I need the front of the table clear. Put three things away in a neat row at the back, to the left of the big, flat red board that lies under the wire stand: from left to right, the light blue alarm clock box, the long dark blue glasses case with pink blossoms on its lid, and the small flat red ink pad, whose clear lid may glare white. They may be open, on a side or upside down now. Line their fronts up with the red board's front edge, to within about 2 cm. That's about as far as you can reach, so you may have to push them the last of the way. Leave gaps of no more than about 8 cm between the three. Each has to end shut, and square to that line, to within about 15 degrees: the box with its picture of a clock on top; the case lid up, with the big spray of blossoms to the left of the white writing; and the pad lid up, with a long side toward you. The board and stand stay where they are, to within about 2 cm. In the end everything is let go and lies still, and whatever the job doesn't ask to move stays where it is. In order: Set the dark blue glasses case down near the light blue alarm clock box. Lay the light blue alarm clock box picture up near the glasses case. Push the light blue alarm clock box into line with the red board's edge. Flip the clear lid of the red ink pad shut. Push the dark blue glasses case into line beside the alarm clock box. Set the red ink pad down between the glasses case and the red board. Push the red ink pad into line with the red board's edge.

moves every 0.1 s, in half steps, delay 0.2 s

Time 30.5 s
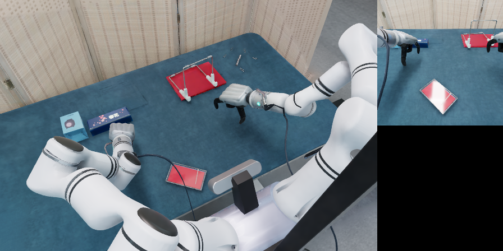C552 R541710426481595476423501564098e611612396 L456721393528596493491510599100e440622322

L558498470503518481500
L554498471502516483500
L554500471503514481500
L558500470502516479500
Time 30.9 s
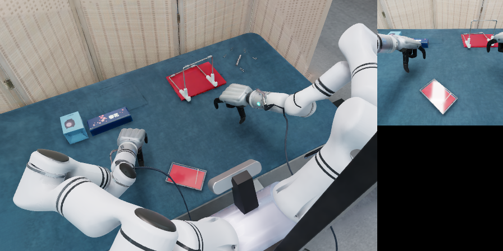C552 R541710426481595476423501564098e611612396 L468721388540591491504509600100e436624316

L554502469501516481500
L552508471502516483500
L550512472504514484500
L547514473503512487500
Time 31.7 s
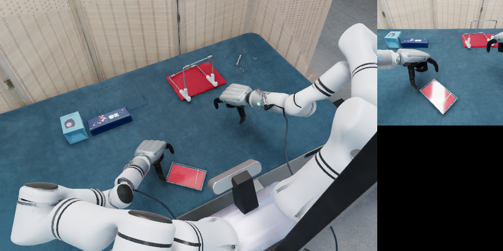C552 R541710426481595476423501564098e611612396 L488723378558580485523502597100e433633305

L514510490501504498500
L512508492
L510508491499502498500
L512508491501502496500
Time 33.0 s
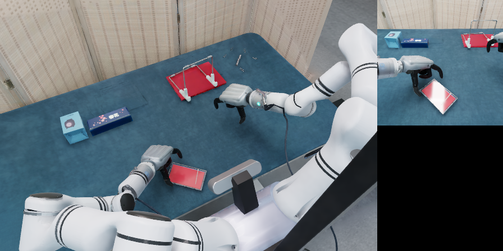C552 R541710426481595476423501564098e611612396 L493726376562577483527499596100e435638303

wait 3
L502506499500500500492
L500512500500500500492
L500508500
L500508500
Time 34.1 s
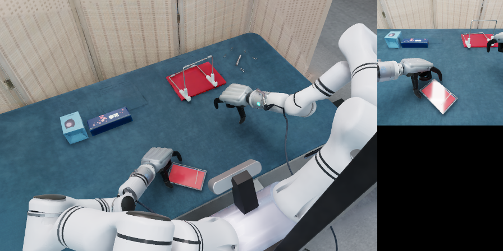C552 R541710426481595476423501564098e611612396 L493729375562577483527500596096e436640303

L500504500
hold
L501504502
L501504502
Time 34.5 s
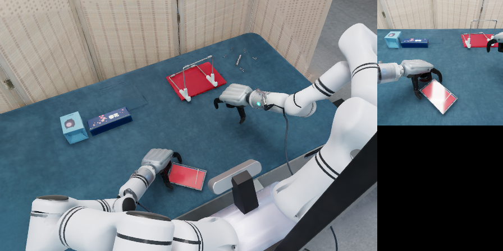C552 R541710426481595476423501564098e611612396 L493730375562577483527500596096e436641303

L500504500
hold
L501504502
L501504502
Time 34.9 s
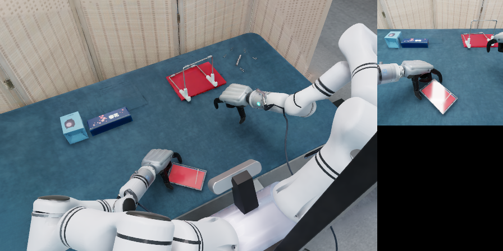C552 R541710426481595476423501564098e611612396 L493731375562577483527500596096e437642303

L500500500
hold
hold
hold
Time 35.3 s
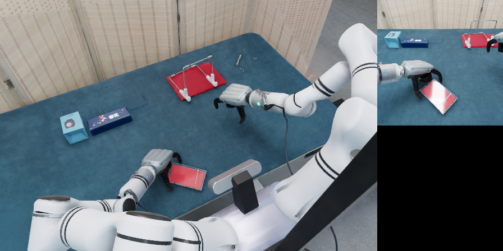C552 R541710426481595476423501564098e611612396 L493731376562577483527499596096e437642303

hold
L500498500
L500496500
L501496502500498500461
L499496502500498500461
L500500500500500500483
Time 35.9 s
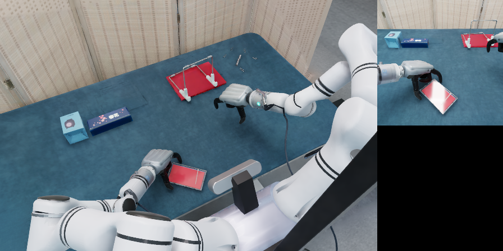C552 R541710426481595476423501564098e611612396 L493730375562577483527499596076e437642303

L500500500500500500483
L498500501500500500482
hold
hold
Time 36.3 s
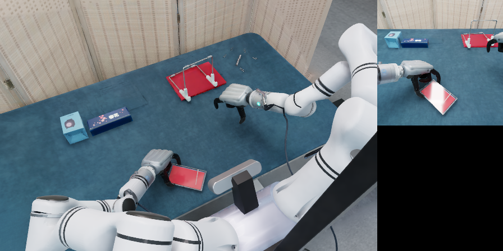C552 R541710426481595476423501564098e611612396 L493730375562577483527500596077e436641303

L499498504
L500498506
L500498506
L499498504
L499488504
L499478504
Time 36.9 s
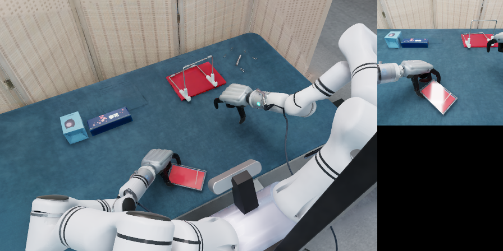C552 R541710426481595476423501564098e611612396 L493730375562577483527500596077e436640303

L501466504
L501462504
L501474504
L501490504
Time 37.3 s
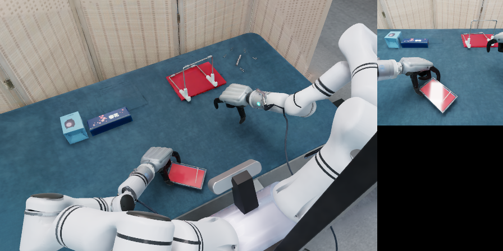C552 R541710426481595476423501564098e611612396 L493725375561577482527500596077e434638303

L501496504
L501496504
L501496504
L501498504
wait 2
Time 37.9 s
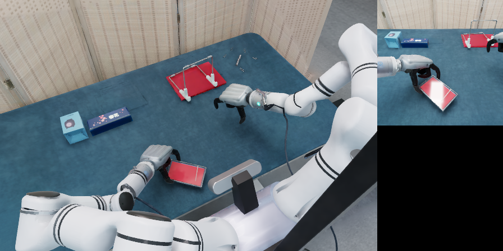C552 R541710426481595476423501564098e611612396 L492724375562577483527500596077e434637303

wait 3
L490500525500490500490
L479500551500478500490
L474500565502474499490
L474502565499474498490
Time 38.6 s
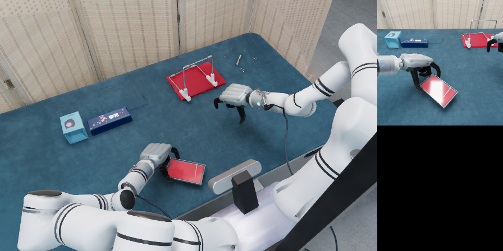C552 R541710426481595476423501564098e611612396 L490724381562577488520500598077e435637305

L477502562499474498490
L478500564500474500490
L476502565500474500490
L476500565499476498490
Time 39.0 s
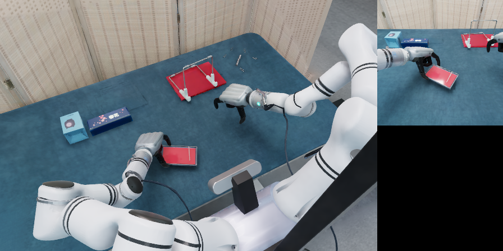C552 R541710426481595476423501564099e611612396 L485725394563578500501500600077e440639311

L476502563499476498490
L476502565500474500490
L477502562500474500490
L479502562499476498490
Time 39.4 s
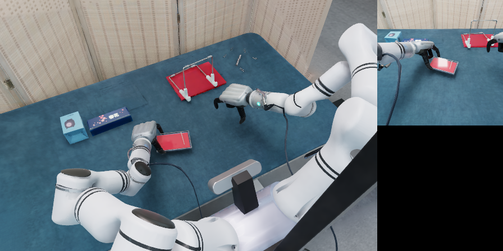C552 R541710426481595476423501564099e611612396 L479725408562577512483499598077e447641319

L480504557499478498490
L486502547499482498490
L493502535500486500490
L497502519500492500490
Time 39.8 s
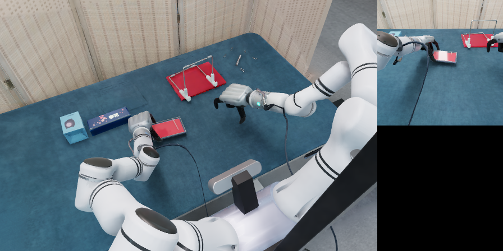C552 R541710426481595476423501564099e611612396 L474725420560577522467499594077e455643325

L496502516499494498490
L491502519498494501490
L493500519498494501490
L500502515499494498490
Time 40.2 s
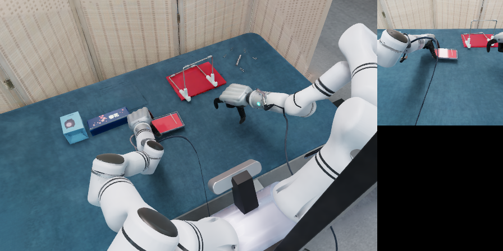C552 R541710426481595476423501564099e611612396 L472725425558577525461499592077e461643328

L497502513
L499502511500496500490
L497502511500494500490
L497502511
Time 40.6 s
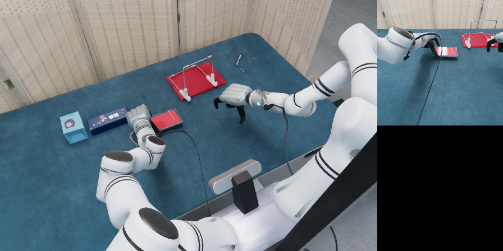C552 R541710426481595476423501564099e611612396 L471725428558577528458499591077e465644330

L498500507
hold
Le506494507
Le506494507
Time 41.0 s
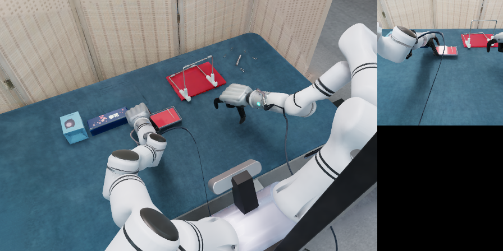C552 R541710426481595476423501564099e611612396 L470725429557577529456499590077e467644331

hold
hold
hold
hold
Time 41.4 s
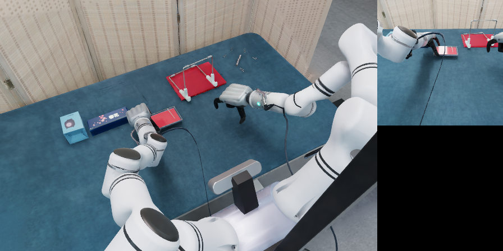C552 R541710426481595476423501564099e611612396 L471725429557577528457499590077e467644331

hold
hold
hold
hold
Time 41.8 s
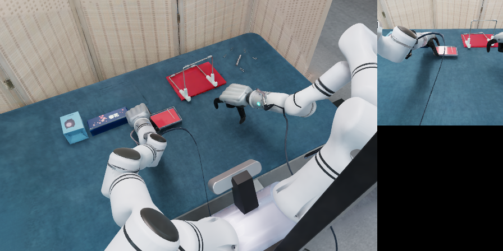C552 R541710426481595476423501564099e611612396 L471726429557577528456500590077e467644331

L501508502
L499516502
L504520501
L508518500
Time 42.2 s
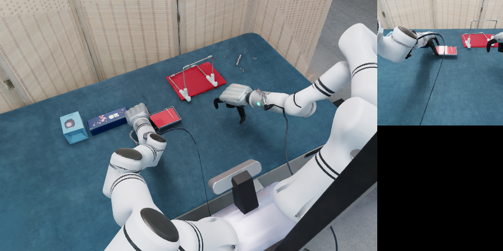C552 R541710426481595476423501564099e611612396 L469727430557577529455499589077e469644331

L506514500
L506510500
L506506498500500500521
L506502498500500500521
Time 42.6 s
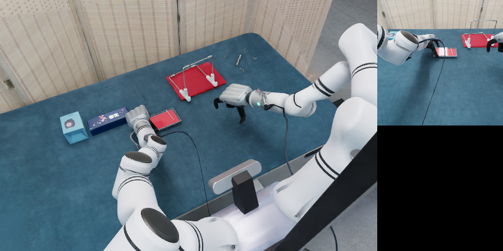C552 R541710426481595476423501564099e611612396 L470729430557577529456499590077e473647331

L502502499498500501511
hold
hold
L504502499
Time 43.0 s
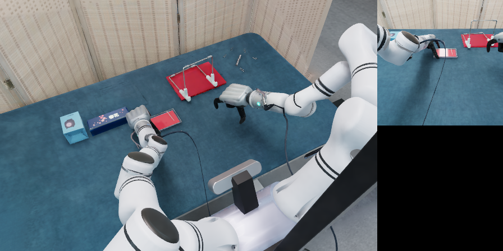C552 R541710426481595476423501564099e611612396 L470729430557577529455499590088e474647331

hold
L504492499500500500514
L503480497500500500514
R477508490505500497500 L491472498500498500507
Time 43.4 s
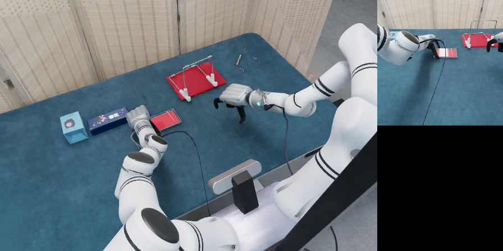C552 R541710426481595476423501564099e610613397 L471729430557577528456500590094e473646331

R451516480508498492500 L486468502
R427520466506496490500 L490470486
R425518467506496490500 L492472471
R434516470506496492500 L483478469
